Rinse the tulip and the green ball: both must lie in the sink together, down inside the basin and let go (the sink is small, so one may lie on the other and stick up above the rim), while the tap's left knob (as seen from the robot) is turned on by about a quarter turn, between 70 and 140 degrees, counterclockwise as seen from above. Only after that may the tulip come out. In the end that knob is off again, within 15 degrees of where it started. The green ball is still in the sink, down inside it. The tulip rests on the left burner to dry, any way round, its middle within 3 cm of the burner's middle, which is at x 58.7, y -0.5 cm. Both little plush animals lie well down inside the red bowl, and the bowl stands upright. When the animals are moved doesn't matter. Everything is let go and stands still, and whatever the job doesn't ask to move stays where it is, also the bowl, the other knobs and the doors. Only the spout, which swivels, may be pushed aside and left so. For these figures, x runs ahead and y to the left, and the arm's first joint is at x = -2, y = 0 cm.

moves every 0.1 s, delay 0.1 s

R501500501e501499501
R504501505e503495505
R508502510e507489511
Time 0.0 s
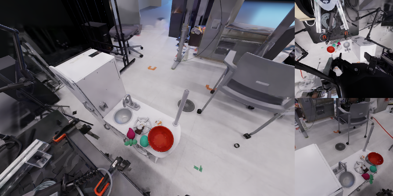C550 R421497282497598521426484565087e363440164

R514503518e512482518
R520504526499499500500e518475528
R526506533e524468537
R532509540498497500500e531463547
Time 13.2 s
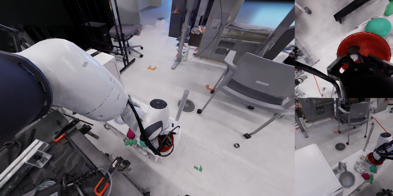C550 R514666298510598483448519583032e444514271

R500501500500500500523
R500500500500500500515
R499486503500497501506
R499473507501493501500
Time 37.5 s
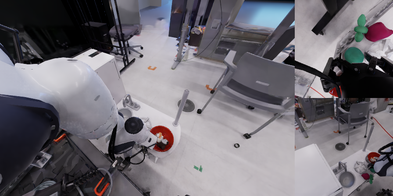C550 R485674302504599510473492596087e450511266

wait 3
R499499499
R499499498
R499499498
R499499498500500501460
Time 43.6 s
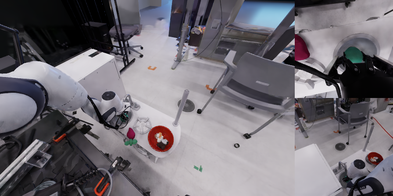C550 R441684353499599513424491565060e416531282

R500509506
R500509505
R500508506
R501505507
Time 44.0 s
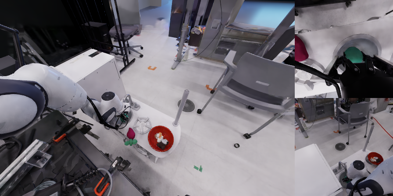C550 R441686352501599512424493565060e414532282

R502501507
R500500500500500500490
hold
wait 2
R499499501500500500515
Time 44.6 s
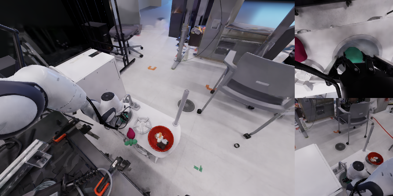C550 R441687352502599512424493564060e414533281

R499498502500500500515
R499497503500500500515
R499496505500500500509
R500482504501506503500
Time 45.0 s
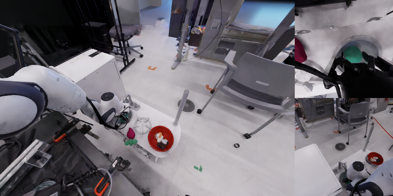C550 R440687352501599512424494564075e414533282

R500468502502512506500
R500453499504518509500
R499440495505522512500
R500435489505524513500
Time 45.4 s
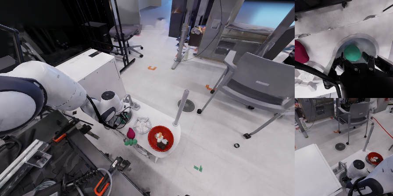C550 R441683353499599513432489572076e416529282

R499434483504524514500
R499439477504524514500
R499444473504523513500
R499453472503524510500
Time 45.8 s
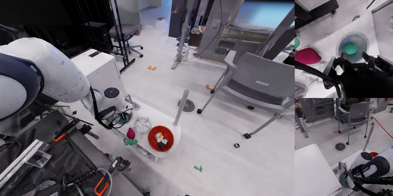C550 R443670350489598519454478586076e427515282

R500459473501525508500
R500465475499526506500
R500467477498526505500
R502470478498526504500
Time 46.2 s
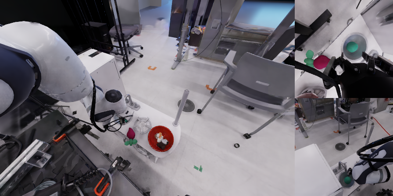C550 R445663343485596522479475595076e436506278

R504471477498526504500
R507473475498527504500
R509474473499527504500
R511476472499527504500
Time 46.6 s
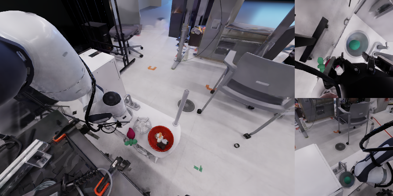C550 R446660337486596523507477597076e439502276

R511478471498527505500
R512479471498527505500
R512480472498527504500
R510480473498527504500
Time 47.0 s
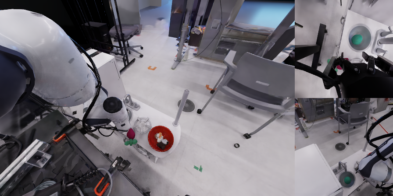C550 R450659330487596525534481592076e445500271

R509481474498527504500
R509482475498527504500
R509483477497527504500
R509485478497527504500
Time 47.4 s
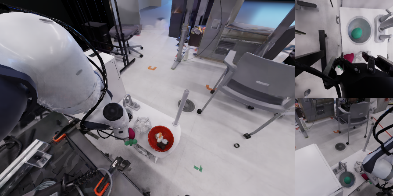C550 R454659323488596526559486579076e450500266

R509487480497527504500
R509488479498523502500
R510490479498519500500
R507492482498513500500
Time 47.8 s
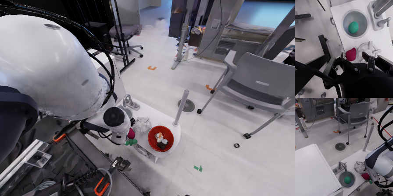C550 R457658317490596527578491562076e454500262

R506496485499509498500
R506497489499507497500
R504497491500505496500
R505498492500504496500
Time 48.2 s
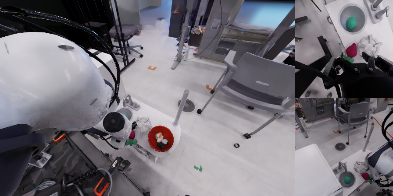C550 R459659313492596527584492554076e457502258

R506498494500502496500e507505489
R508498494500501496500e506504490
R509498495500502495500
R508496497500502496500
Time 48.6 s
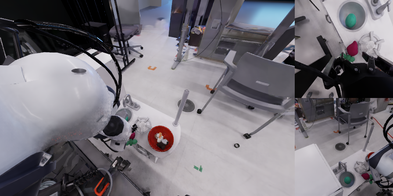C550 R460661311494596527585491552076e459505255

R506494500500501496500
R505493502501500497500
R505492503501500497500
R505491503501500497500
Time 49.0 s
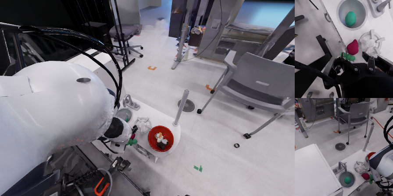C550 R461662310495596527586491551076e460506254

R505492502500500497500
R503493501
R501495500
R500496498
